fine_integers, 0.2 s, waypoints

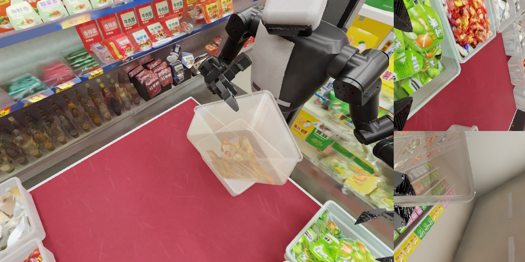R 376 63 494, 49 83 26, 44 -50 75, 4. L 266 545 213, 70 -42 -58, -50 -86 1, 92. Camera 733 300 928, -40 -46 -79, -76 65 0
37639,6264,49396,-10487,-15094,-24000,446,26632,54507,21314,25050,-6704,12832,9240

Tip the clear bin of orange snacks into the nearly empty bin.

35703,5329,49349,-8884,-14743,-24824,0,26632,54508,21314,25050,-6704,12832,9240
